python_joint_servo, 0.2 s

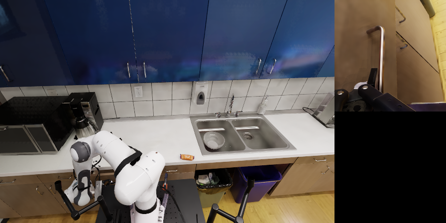R joints 49 76 17 -96 -65 105 39, 279 274 35, 39 -75 -53, -83 -2 -56, 87. Camera -404 -76 1219, 82 -7 -57, -8 -100 0
arm.servo_j([0.859, 1.329, 0.289, -1.674, -1.132, 1.825, 0.682])
arm.gripper.move(0.087)

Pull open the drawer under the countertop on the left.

arm.servo_j([0.864, 1.320, 0.334, -1.729, -1.098, 1.827, 0.731])
